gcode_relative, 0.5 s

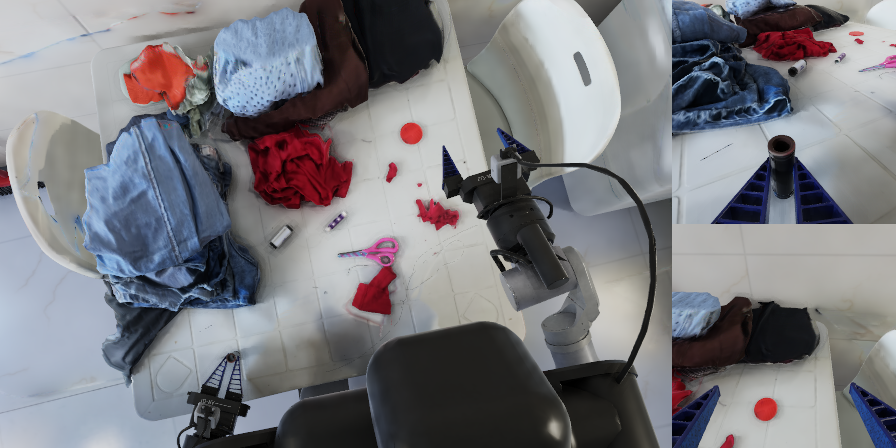R 434 -233 252, 94 12 -31, 13 -99 -1, 103. L 130 295 41, 89 -41 -19, -42 -91 -2, 18. Camera 186 63 1248, 15 -3 -99, -19 -98 0

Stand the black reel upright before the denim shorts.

T2 G91 G1 X0.4 Y-0.1 Z-1.8 A-0.3 B-0.4 C0.0 S5.4
